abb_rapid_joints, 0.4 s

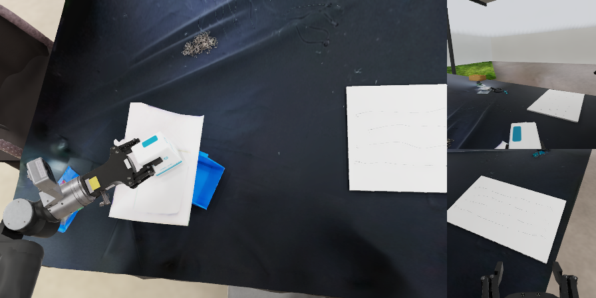R joints -43 16 60 -119 9 26 71, 254 -420 157, 73 32 -61, 39 -92 -1, 70. L joints 26 55 -4 -83 -57 -27 -67, 355 300 166, 53 -85 -5, -85 -53 -1, 39. Camera 152 14 858, 29 19 -94, 6 -98 -18
T_ROB_R: MoveAbsJ [-43.4,15.8,59.7,-118.6,9.4,25.9,71.4], vmax, fine, tool0;
T_ROB_R: g_MoveTo 70.4;
T_ROB_L: MoveAbsJ [26.3,55.4,-3.6,-82.5,-56.7,-26.6,-67.0], vmax, fine, tool0;
T_ROB_L: g_MoveTo 38.7;

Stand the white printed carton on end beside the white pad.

T_ROB_L: MoveAbsJ [39.3,50.8,-8.2,-104.7,-46.7,-21.6,-35.7], vmax, fine, tool0;
T_ROB_L: g_MoveTo 0.0;
